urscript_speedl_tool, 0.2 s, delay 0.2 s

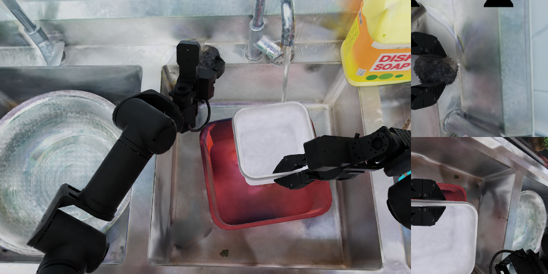R 113 769 197, -58 81 -2, -12 -6 99, 10. L -51 831 531, 12 59 80, 99 0 -15, 43. Camera 1100, -6 93 35, 100 7 0

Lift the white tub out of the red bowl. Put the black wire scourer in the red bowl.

speedl(in_tool([-0.029, 0.010, -0.063, 0.01, 0.01, -0.01]), a=5) # right
rq_move(255) # right
speedl(in_tool([-0.038, 0.039, -0.044, -0.09, -0.06, 0.12]), a=5) # left
rq_move(255) # left
